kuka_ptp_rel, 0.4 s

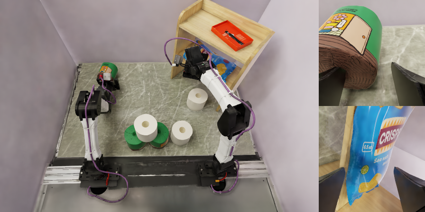R joints 20 109 106 -43 28 -65, 496 -238 277, 74 -22 -63, 60 -18 78, 83. L joints 1 140 65 76 5 0, 590 303 57, 100 -6 3, -6 -100 0, 75. Camera -164 27 976, 51 -4 -86, -3 -100 2

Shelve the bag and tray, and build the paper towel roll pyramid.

R: PTP_REL {A1 1.04, A2 -1.08, A3 -1.25, A4 -0.39, A5 0.66, A6 0.65}
R: GRIP(83.9)
L: GRIP(75.2)
